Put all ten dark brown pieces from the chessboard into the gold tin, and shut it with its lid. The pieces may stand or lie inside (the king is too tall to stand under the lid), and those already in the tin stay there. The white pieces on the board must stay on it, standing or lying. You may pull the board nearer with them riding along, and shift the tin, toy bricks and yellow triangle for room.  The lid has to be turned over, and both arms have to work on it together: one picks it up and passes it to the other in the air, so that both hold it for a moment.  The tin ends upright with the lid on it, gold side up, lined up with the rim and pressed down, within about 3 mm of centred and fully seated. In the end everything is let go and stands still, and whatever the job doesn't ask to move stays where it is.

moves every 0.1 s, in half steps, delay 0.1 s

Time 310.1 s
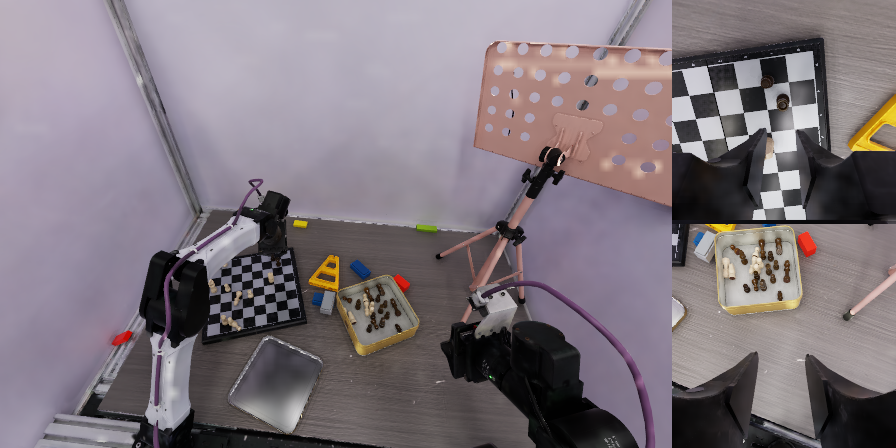C545 R562638313479552583597500525045 L460679401494584555600501509028

L501554515
L500556517
L499556519
L499544521
L501536522
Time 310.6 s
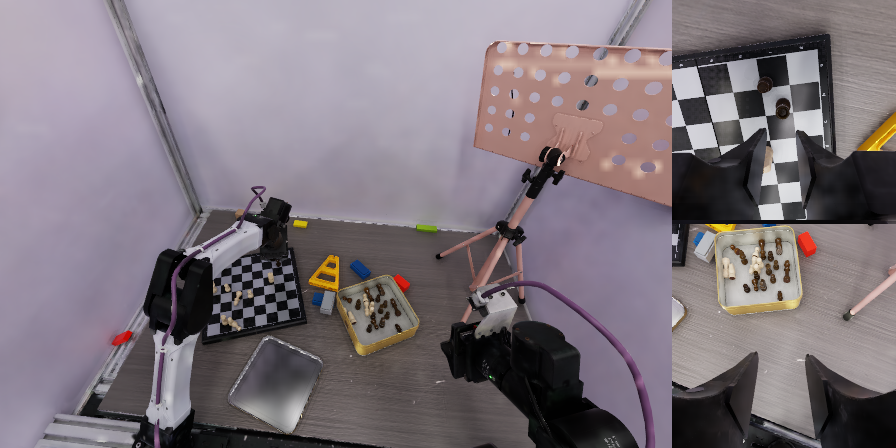C545 R562638313479552583597500525045 L460686402493584553600502510028

L501534520
L501534515
L499534515
L500534513
L499532515
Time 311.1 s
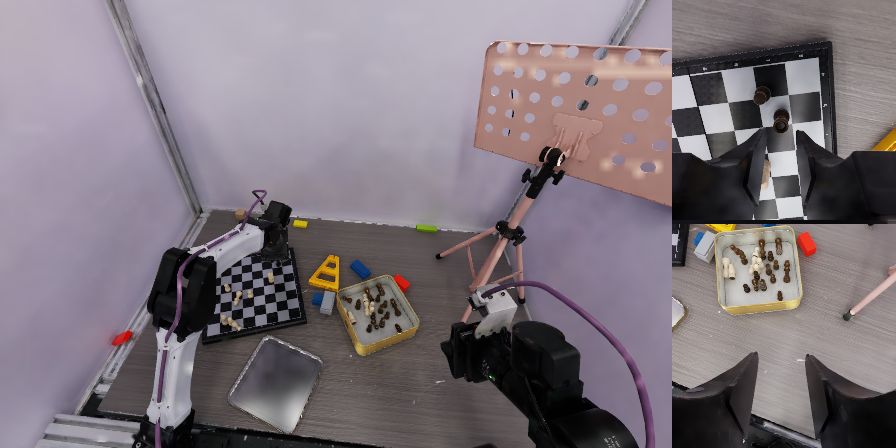C545 R562638313479552583597500525045 L460689404493584554599501510028

L500528511
L499524508
L500520506
L500518506
L500516506
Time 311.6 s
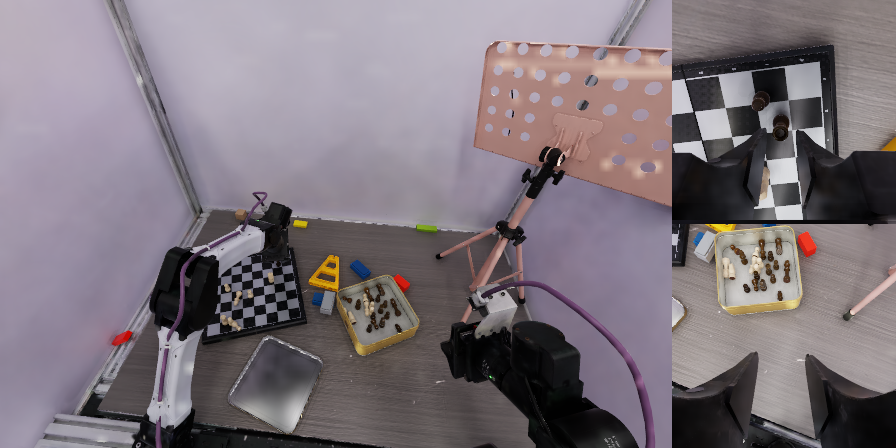C545 R562638313479552583597500525045 L460691404493584554599501510028

L498516506
L499516504
L499512502
L502506501
hold
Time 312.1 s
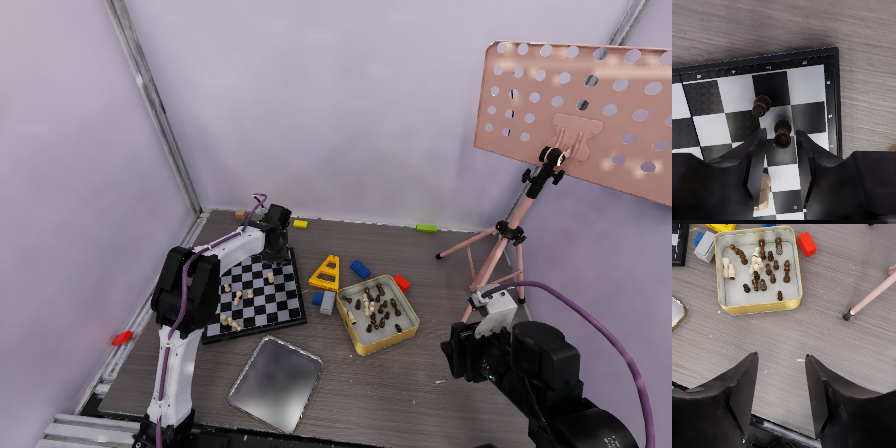C545 R562638313479552583597500525045 L459693405494584554599501510028

hold
hold
hold
L501498498500500500478
L500498500500500500478
